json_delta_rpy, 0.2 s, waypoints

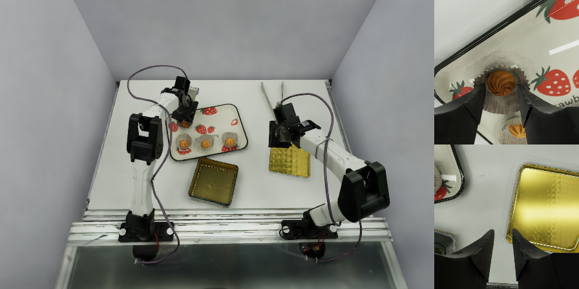R 315 -191 117, 50 7 -86, -2 -100 -9, 26. L 496 183 31, 36 -11 -93, -30 -95 -1, 41. Camera -169 45 952, 50 -1 -86, -1 -100 0

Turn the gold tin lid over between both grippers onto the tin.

{"right": {"position": {"x": -12.1, "y": -3.8, "z": -22.0}, "rotation": {"roll": -4.3, "pitch": -1.5, "yaw": -9.5}}, "left": {"position": {"x": 0.0, "y": 0.0, "z": 40.0}, "rotation": {"roll": -0.5, "pitch": 0.0, "yaw": -0.3}}}
